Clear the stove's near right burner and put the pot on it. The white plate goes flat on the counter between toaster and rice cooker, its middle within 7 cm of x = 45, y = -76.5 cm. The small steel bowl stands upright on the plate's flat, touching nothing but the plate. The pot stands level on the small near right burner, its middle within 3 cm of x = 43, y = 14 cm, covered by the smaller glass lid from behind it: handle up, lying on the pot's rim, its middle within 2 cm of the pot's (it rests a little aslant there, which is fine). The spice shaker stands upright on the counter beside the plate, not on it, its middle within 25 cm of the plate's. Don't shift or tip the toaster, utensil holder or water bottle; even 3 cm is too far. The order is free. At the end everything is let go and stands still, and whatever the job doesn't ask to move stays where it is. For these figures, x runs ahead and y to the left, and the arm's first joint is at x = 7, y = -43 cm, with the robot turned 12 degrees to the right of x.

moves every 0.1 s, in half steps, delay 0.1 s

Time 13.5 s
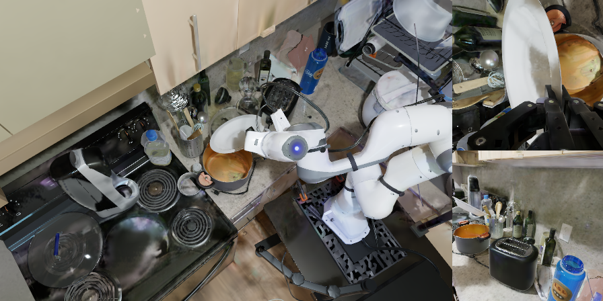C562 R534762401480581555547558433008e666692363

R688554659542606496492e489496432
R699540647548604498492e483496435
R707524632554600497492e479496439
R708510614560596497492e475498443
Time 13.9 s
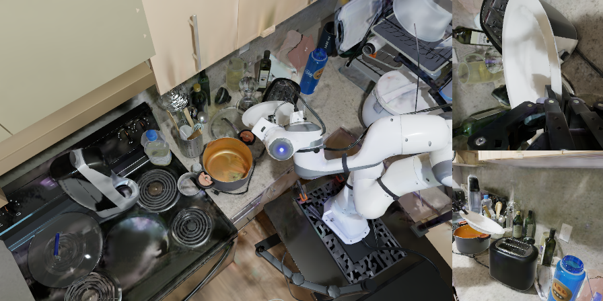C562 R561771423516570569510569428008e663691353

R703496596562588497492e474498449
R692484579564578497492e472498453
R677474563562568495492e474500459
R659466548560558493492e476500467
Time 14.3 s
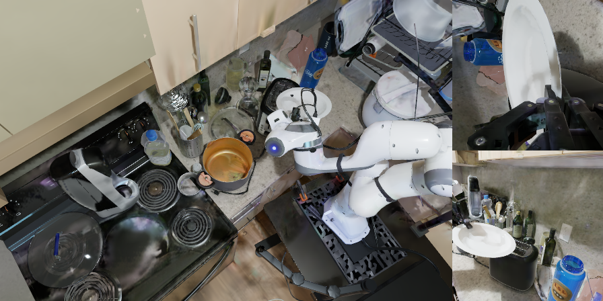C562 R588774436547553571484584448008e658690347

R636460533554548491492e479500473
R607460523548536492492e485500479
R579460514538524490492e491502484
R553462509528514491492e500502490
